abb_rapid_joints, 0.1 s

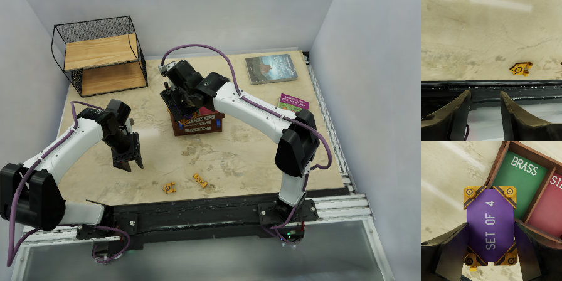R joints 48 103 98 -44 7 11, 323 28 209, 51 38 -77, 56 -83 -4, 60. L joints -19 79 56 -64 7 -29, 177 205 105, 0 -13 -99, 17 -98 13, 40. Camera -166 -35 902, 47 -3 -88, -8 -100 -1
T_ROB_R: MoveAbsJ [47.5,103.4,97.6,-43.8,7.5,11.1], vmax, fine, tool0;
T_ROB_R: g_MoveTo 59.6;
T_ROB_L: MoveAbsJ [-18.6,79.1,55.8,-63.6,6.8,-28.7], vmax, fine, tool0;
T_ROB_L: g_MoveTo 39.6;

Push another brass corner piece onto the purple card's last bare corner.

T_ROB_R: MoveAbsJ [45.2,110.6,106.5,-48.6,12.3,16.4], vmax, fine, tool0;
T_ROB_R: g_MoveTo 18.7;
T_ROB_L: MoveAbsJ [-20.3,74.1,50.3,-55.8,2.3,-23.6], vmax, fine, tool0;
T_ROB_L: g_MoveTo 39.9;
